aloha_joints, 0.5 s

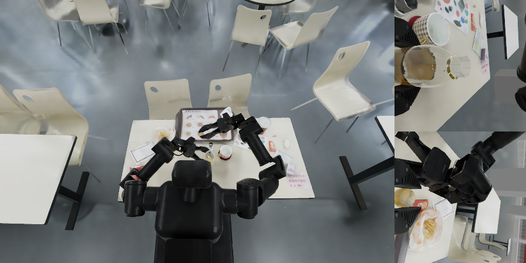R joints -37 -41 32 -94 -29 14 82, 439 -45 199, -21 89 -40, 97 25 5, 30. L joints -21 25 -38 -110 5 30 -68, 323 -98 94, -17 -87 -47, -98 19 1, 55. Camera -172 -34 1351, 48 1 -88, 2 -100 -1
[-0.363, 0.443, -0.656, -1.925, 0.084, 0.527, -1.185, 0.51, -0.639, -0.720, 0.564, -1.641, -0.508, 0.250, 1.430, 0.28]

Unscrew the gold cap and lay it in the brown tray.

[-0.363, 0.443, -0.656, -1.925, 0.084, 0.527, -1.185, 0.13, -0.540, -0.315, 0.449, -1.306, -0.103, 0.317, 1.024, 0.00]
